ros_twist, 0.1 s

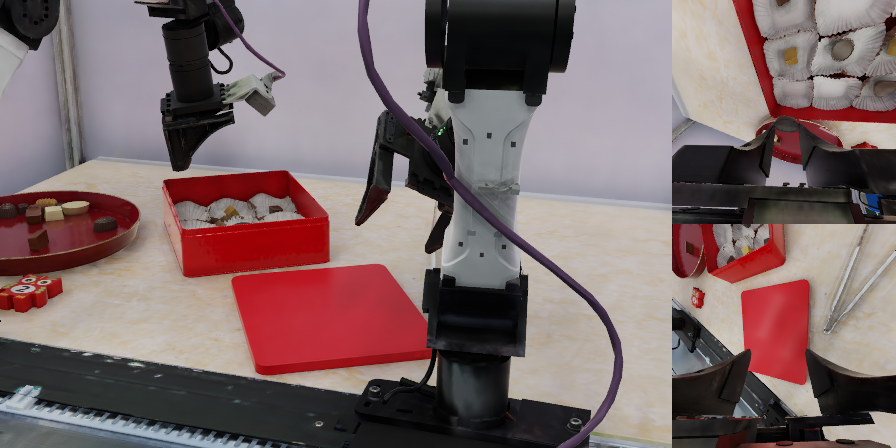R 235 -182 113, 40 62 -68, 45 -78 -44, 86. L 447 195 112, 21 -4 -98, -88 -43 -17, 37. Camera -683 -397 435, 90 28 -32, 30 -95 0

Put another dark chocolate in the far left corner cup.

right_twist: {linear: {x: 0.000, y: 0.000, z: 0.000}, angular: {x: 0.00, y: 0.00, z: 0.00}}
right_gripper: {position: 0.086}
left_twist: {linear: {x: -0.003, y: -0.014, z: -0.041}, angular: {x: 0.00, y: -0.01, z: -0.04}}
left_gripper: {position: 0.013}
